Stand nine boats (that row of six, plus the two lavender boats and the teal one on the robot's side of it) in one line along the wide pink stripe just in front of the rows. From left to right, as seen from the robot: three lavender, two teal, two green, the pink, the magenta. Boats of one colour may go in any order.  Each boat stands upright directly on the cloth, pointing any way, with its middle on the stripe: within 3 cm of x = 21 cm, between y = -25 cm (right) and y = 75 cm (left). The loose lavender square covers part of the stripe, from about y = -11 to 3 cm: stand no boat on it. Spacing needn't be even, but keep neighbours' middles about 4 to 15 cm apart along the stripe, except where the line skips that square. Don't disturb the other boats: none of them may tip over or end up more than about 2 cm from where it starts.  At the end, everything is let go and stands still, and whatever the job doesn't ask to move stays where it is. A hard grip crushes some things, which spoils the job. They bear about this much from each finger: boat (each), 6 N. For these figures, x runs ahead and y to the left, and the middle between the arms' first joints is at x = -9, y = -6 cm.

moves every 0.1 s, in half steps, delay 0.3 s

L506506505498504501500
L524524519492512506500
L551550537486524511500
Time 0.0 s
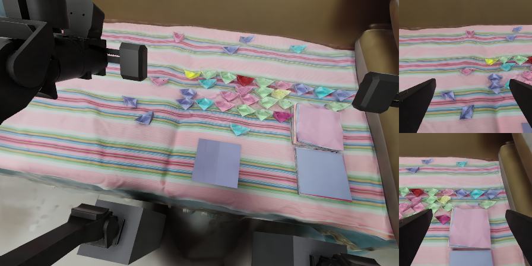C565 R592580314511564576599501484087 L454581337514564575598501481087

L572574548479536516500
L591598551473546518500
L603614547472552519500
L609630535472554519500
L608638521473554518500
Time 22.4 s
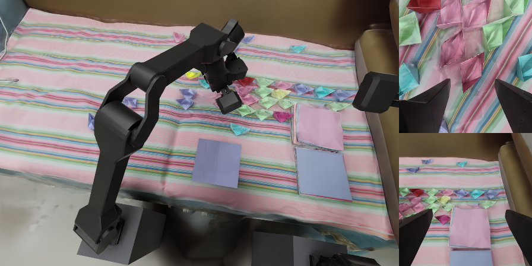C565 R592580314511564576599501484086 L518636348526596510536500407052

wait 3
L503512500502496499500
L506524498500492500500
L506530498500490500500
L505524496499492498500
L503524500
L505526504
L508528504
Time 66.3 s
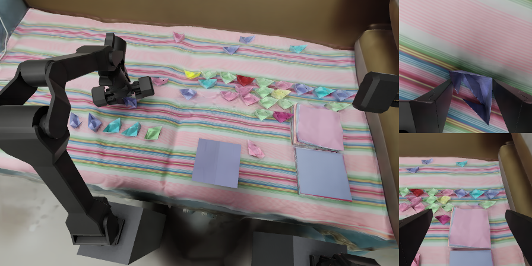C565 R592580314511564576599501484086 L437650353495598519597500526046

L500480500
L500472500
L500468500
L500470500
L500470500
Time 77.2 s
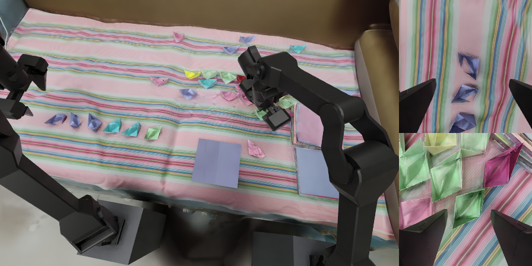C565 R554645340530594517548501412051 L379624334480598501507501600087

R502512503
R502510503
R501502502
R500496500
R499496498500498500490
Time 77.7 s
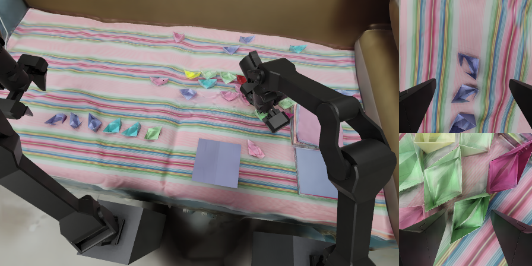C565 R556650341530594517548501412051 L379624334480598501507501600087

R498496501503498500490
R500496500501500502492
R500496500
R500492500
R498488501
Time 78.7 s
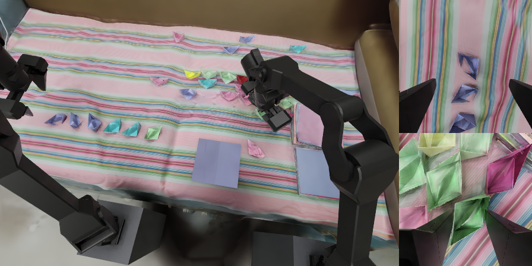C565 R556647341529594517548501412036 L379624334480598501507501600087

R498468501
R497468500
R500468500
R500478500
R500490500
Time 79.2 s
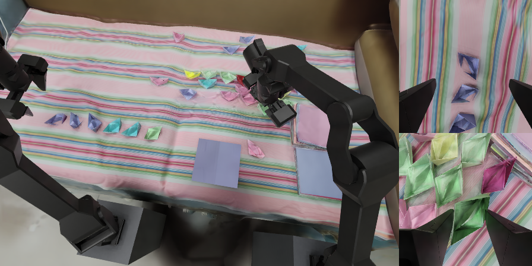C565 R556640341529594517548501412036 L379624334480598501507501600087

hold
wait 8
R483500500499492498500
R436504501500470500500
R370510498498442501500
R314516483498416501500
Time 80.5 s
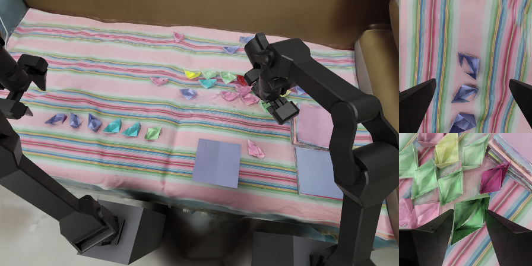C565 R555636341529594517548501413036 L379624334480598501507501600087

R281516463500402500500
R269516439502394499500
R277512418503396498500
R303512406503408498500
R348510415503428498500
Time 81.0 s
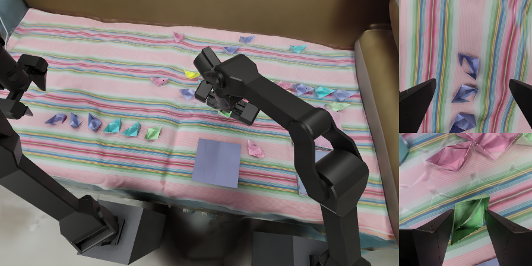C565 R516639336513594530590501457036 L379624334480598501507501600087

R411506445502456499500
R465502477502482499500
R496502498
hold
hold
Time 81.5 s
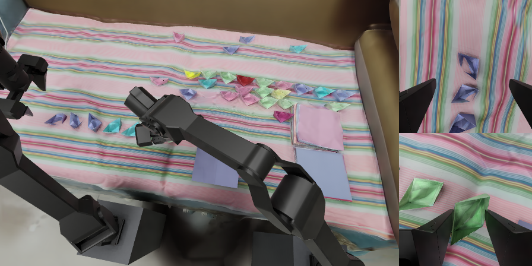C565 R479641318493594534598501519036 L379624334480598501507501600087

hold
hold
R500512500
R500524500
R498530501
R500524500
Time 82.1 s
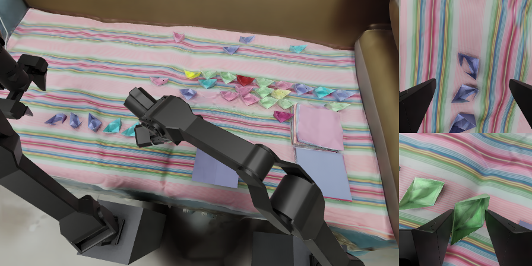C565 R479642318493594534598500520036 L379624334480598501507501600087

R500514500
R500506500500500500516
R500502500500500500516
R500502500500500500507
hold
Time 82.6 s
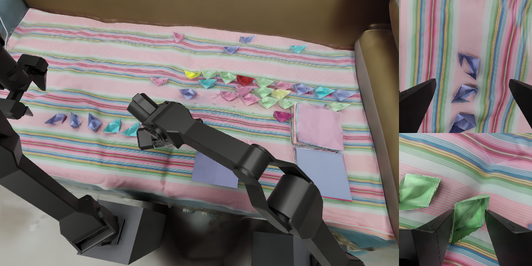C565 R479647318493594534598500520041 L379624334480598501507501600087

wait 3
R502496499
R500492497
R502482493
R503472490
R503470490
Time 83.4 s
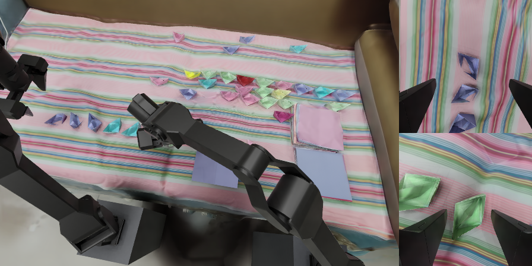C565 R479647318493594534598500520052 L379624334480598501507501600087

R503470490
R503470490
R500470490
R502470489
R502470489
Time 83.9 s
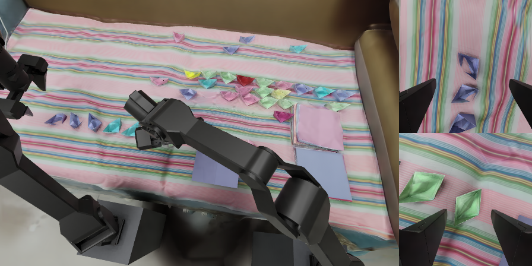C565 R479641315493594534598500520052 L379624334480598501507501600087

R500480493
R502490499
hold
hold
hold
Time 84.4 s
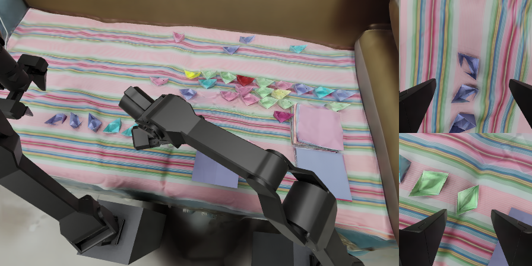C565 R479635313493594534598500520052 L379624334480598501507501600087

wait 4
R512500509498506501500
R547504535497524502500
R599506568494548502500
R649508588492570503500
R689508590492586503500
R714510581492596503500
R725510563494600502500
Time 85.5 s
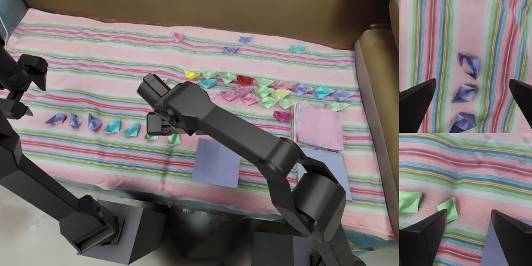C565 R493635322499595533600502497052 L379624334480598501507501600087

R723508539495600504500
R708506516497592502500
R677506499496578501500
R634504491497560500500
R578502491500538500500
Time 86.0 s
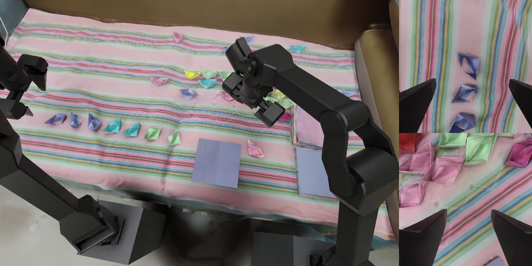C565 R546637338520596519564502423052 L379624334480598501507501600087

R528502494500514500500
R505500496
hold
hold
hold
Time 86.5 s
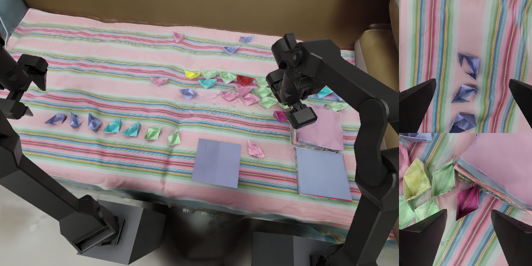C565 R569637337525596510532501405052 L379624334480598501507501600087

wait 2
R501512502500496500500
R504524502500494500500
R504528502500492500500
R505526504
R507528502
R510528503
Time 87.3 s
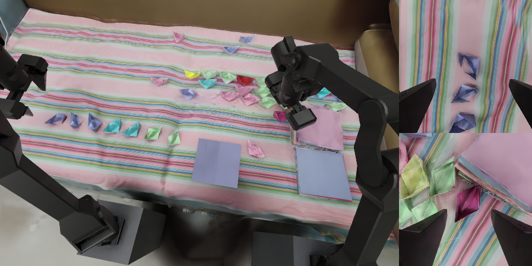C565 R569640337525596511535501406052 L379624334480598501507501600087

R508530504
R508526504
R507520502
R506518501
R501514502
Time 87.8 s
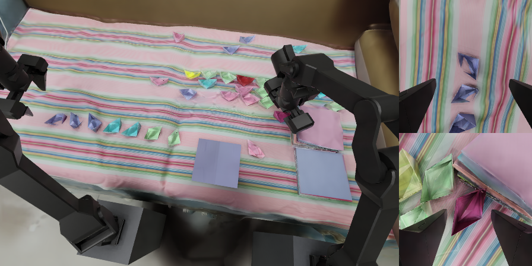C565 R571646338525596511537501407052 L379624334480598501507501600087

R501510502
R501502502
R503498500
R500496500500502500489
R500496500500502500489
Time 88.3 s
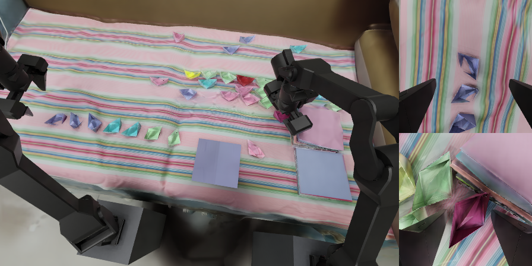C565 R572650338525596511536501407052 L379624334480598501507501600087

R501494502500500500493
hold
R500494500
R500490500
R500480500
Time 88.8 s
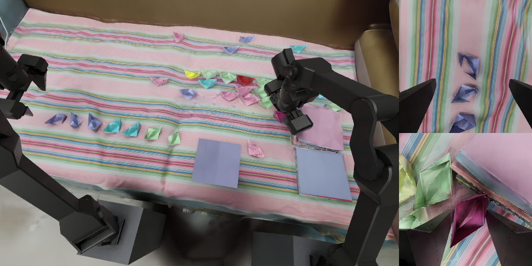C565 R572649338525596511536501407038 L379624334480598501507501600087

R500474500
R500470500
R500468500
R502470499
R500468500
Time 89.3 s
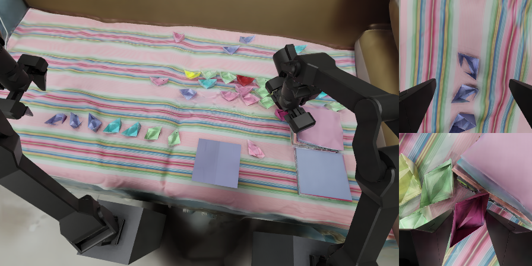C565 R572645338525596511536501407037 L379624334480598501507501600087

R502470499
R502470499
R501478502
R498490501
hold
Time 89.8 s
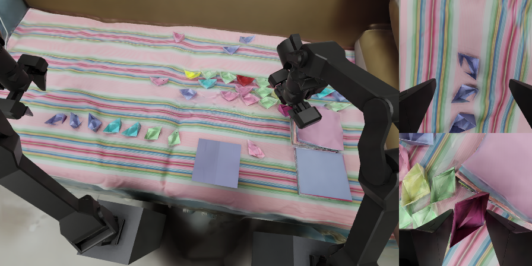C565 R572638338525596511536501407037 L379624334480598501507501600087

hold
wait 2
R496500491500502500500
R481500469500508500500
R466500438498514501500
R455500414500520503500
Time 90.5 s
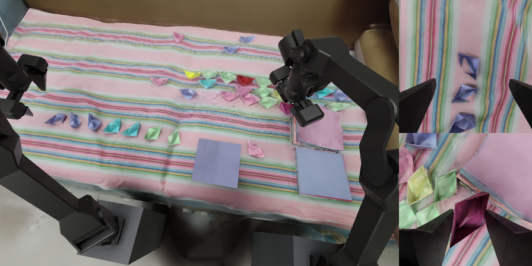C565 R572636338525596511536501407037 L379624334480598501507501600087

R457504397500522503500
R462508391500522500500
R473512395500522500500
R482510413500518500500
R492508443500512500500
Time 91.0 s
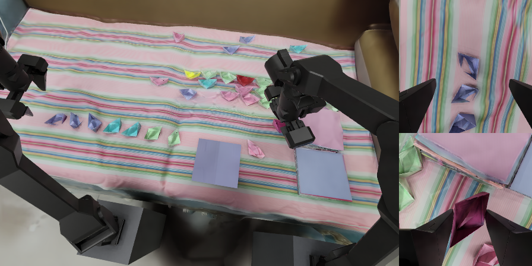C565 R563636319525597506523500403037 L379624334480598501507501600087

R497502480
hold
hold
hold
hold
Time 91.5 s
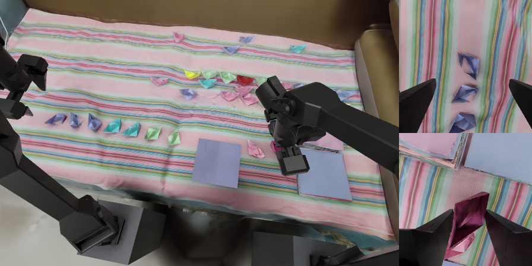C565 R560637304526596504512501401037 L379624334480598501507501600087

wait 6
R499512498
R500524500
R502532499
R500532500
R500528500
R500526500
R502524499
